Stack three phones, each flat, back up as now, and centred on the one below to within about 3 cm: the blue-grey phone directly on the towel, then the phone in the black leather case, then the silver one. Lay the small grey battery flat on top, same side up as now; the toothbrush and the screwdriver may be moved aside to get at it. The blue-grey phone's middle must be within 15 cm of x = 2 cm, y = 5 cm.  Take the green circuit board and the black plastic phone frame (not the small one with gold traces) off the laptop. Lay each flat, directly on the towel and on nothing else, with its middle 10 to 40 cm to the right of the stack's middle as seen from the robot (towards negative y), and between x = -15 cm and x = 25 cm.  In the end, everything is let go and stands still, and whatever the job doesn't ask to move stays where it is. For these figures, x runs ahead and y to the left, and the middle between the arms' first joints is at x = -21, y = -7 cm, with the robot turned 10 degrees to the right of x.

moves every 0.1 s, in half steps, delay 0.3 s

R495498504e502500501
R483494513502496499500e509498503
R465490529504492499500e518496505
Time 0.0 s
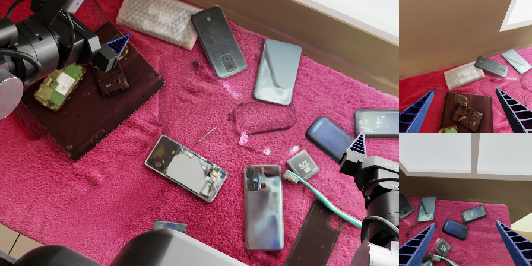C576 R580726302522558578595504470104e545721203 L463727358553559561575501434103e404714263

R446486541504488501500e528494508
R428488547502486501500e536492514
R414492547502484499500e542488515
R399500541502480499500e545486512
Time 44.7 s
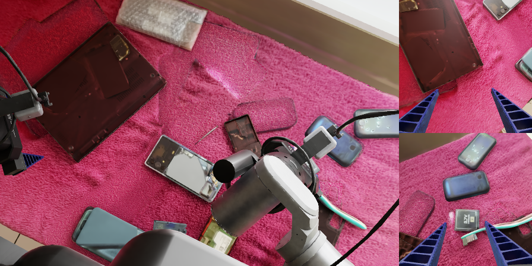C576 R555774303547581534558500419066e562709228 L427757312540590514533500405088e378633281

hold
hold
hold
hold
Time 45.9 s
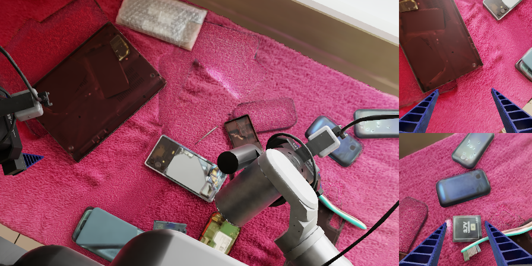C576 R555779303547581534557501418066e560710229 L427757312540590514533500405088e378633281

R499510498
R500504500498500501471e507492510
R500502500498500501471e510490512
R502502499500500500483
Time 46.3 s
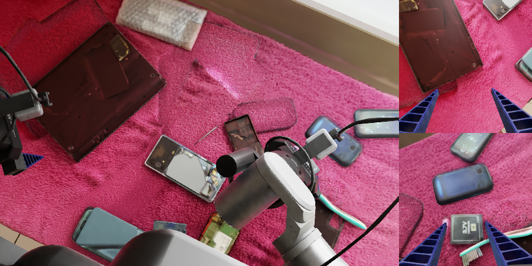C576 R555782303548581534558500418066e559710229 L427757312540590514533500405088e378633281

R501502498500500500485
R502500499500500500485
R502498501500500500485
R506496507
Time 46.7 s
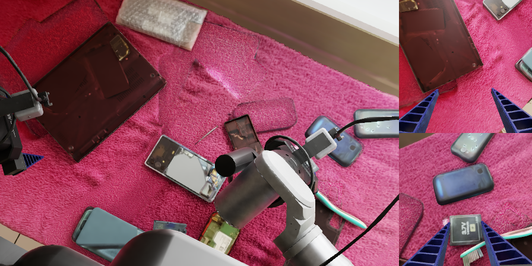C576 R555782303548581534557500418053e560709230 L427757312540590514533500405088e378633281

R510496514
R510484514e513484517
R507472510e517482516
R506460507
R503458503
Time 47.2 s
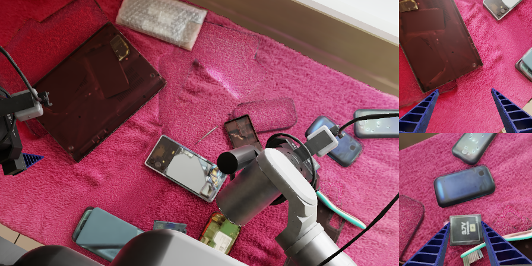C576 R556782305547582533557500418053e561708231 L427757312540590514533500405088e378633281

R503466503
R503478503
R502488501
R502494501
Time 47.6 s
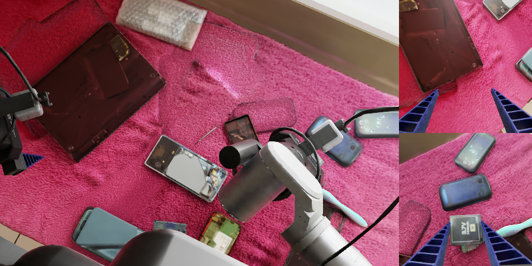C576 R557775306547581534558500418053e563706233 L427757312540590514533500405088e378633281

R502496501
R502496501
R502496501
hold
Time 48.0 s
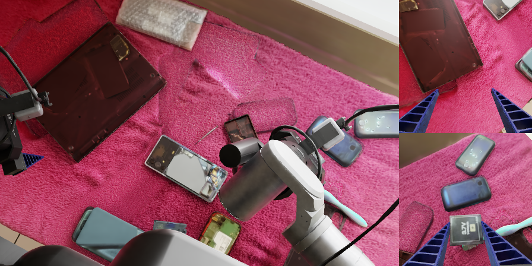C576 R557773306547581534558500418053e564706233 L427757312540590514533500405088e378633281

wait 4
R483498493500488500490
R464494486500476500490
R428492469498454501490
R401486463500438500490
R382488456501428502490
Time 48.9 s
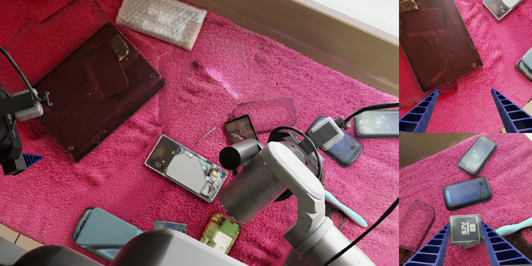C576 R554772304545581537564500423053e565706231 L427757312540590514533500405088e378633281

R377490453501424502490
R376492449500424500490
R376494449500424500490
R375494452501422502490
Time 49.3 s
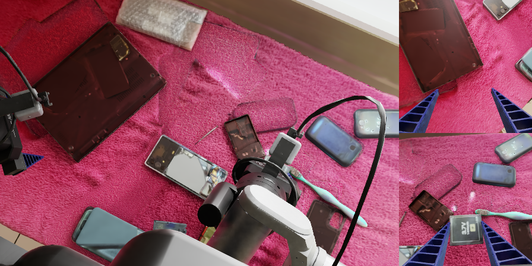C576 R532770296522581554593500463053e570705227 L427757312540590514533500405088e378633281

R376496449501422502490
R378496449500424500490
R380496448500424500490
R376492449501424502490
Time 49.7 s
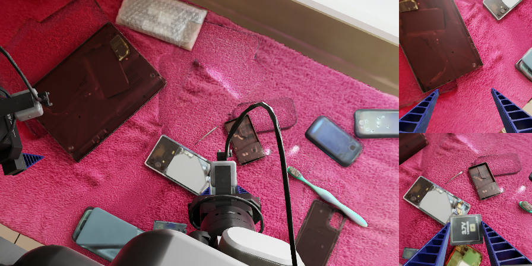C576 R506768287489581557598500519053e573702228 L427757312540590514533500405088e378633281

R380494448501424502490
R381498450500424500490
R383502451500424500490
R403514462500438500490
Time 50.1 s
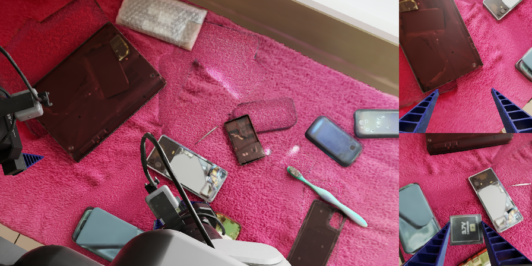C576 R481767275460581542573500569053e570698237 L427757312540590514533500405088e378633281

R427528474502454499490
R459536483499472498490
R483536493499488498490
R496530499
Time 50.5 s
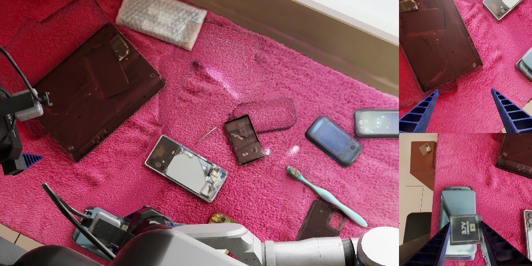C576 R460769267445581520534500594053e561693249 L427757312540590514533500405088e378633281

R494520495
R497514497
R497510497e502518485
R497506497501500502514e502518485
